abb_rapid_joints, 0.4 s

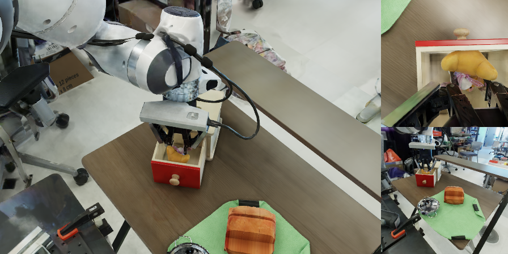R joints 25 35 -10 -108 -1 133 -25, 569 140 79, -14 -14 -98, -68 73 -1, 31. Camera 249 -351 817, 39 54 -74, 81 -59 0
MoveAbsJ [24.6,35.2,-9.8,-108.2,-1.0,133.0,-25.0], vmax, fine, tool0;
g_MoveTo 31.1;

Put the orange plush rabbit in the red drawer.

MoveAbsJ [23.7,37.5,-8.9,-107.2,-0.4,135.1,-25.7], vmax, fine, tool0;
g_MoveTo 0.0;
